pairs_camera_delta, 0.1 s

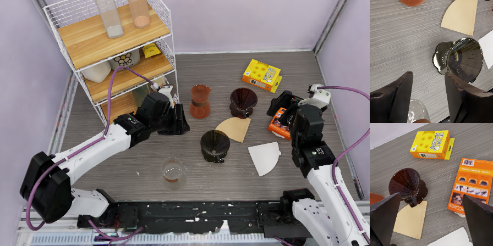R 329 -57 868, 15 -70 70, 94 32 12, 86. L -14 12 923, 52 -15 84, 85 1 -52, 42. Camera 958, -4 -50 -87

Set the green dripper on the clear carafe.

R: position x=+0 y=+0 z=+0 | L: position x=+23 y=+5 z=-2 rotation rx=-5.7 ry=+3.1 rz=+2.6 grip=-1
